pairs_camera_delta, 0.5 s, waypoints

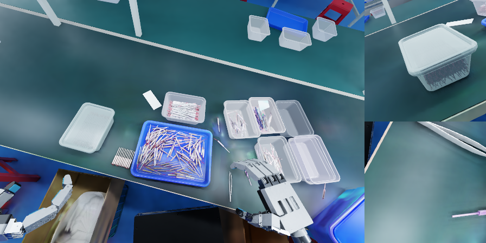R 223 275 532, -30 48 82, -32 76 -56, 121, tips -102 -40 148, -151 -184 137, -122 -201 135, -93 -219 133. L -462 196 441, -10 -70 71, 99 -3 11, 107, tips -104 45 145, -136 173 142, -106 187 141, -75 199 139. Camera 631, 10 -42 -90

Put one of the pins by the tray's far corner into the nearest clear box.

R: position x=+21 y=+3 z=-21 rotation rx=+2.0 ry=-6.7 rz=-4.6 grip=+4 thumb thumb_x=+0 thumb_y=+0 thumb_z=+0 index index_x=+0 index_y=+0 index_z=+0 middle middle_x=+0 middle_y=+1 middle_z=+0 ring ring_x=+0 ring_y=+1 ring_z=+0 | L: position x=+0 y=+0 z=+0 grip=+2 thumb thumb_x=+0 thumb_y=+1 thumb_z=+0 index index_x=+0 index_y=+0 index_z=+0 middle middle_x=+0 middle_y=+0 middle_z=+0 ring ring_x=+0 ring_y=+0 ring_z=+0
